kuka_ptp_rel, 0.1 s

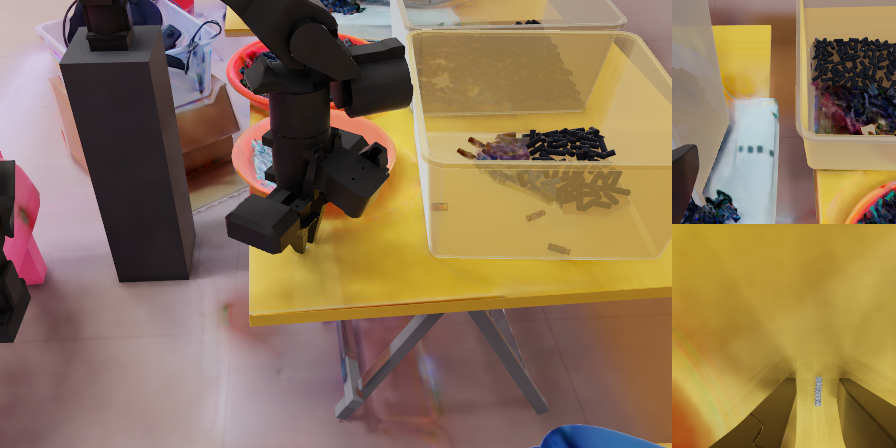R joints 16 107 65 -47 0 49, 306 -220 12, 0 0 -100, -54 -84 0, 16. L joints 0 68 74 -44 -1 0, 349 316 304, 79 2 -62, 2 -100 -1, 86. Camera 308 -787 499, 4 77 -64, 100 -6 0

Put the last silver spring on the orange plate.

R: PTP_REL {A1 -0.05, A2 -0.11, A3 -0.12, A4 0.07, A5 -0.02, A6 -0.05}
R: GRIP(9.8)
